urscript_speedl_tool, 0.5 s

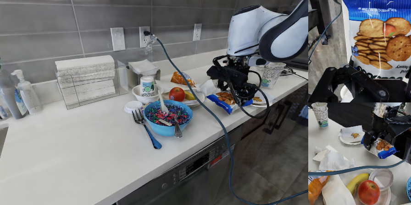R 338 320 565, 18 98 10, -53 1 85, 81. Camera 367, 0 50 87, 100 0 0

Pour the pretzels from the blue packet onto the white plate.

speedl(in_tool([0.005, 0.001, 0.022, 0.00, 0.00, 0.00]), a=5)
rq_move(77)
